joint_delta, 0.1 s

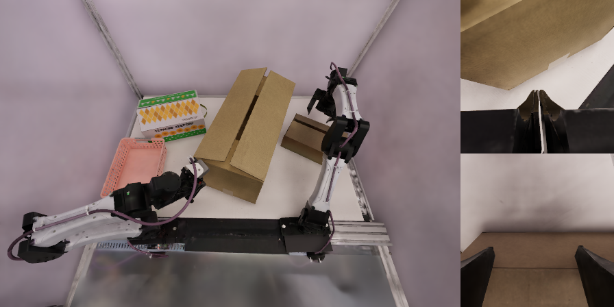R joints -16 135 129 -62 4 15, 498 -453 109, 35 -19 -92, -52 -85 -3, 87. L joints -71 39 38 -29 -18 -9, 127 87 194, 57 -67 -48, -77 -64 -2, 0. Camera -128 -5 838, 50 -1 -87, -2 -100 -1

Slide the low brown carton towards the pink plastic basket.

R491529554463512491500 L491508523523493505500
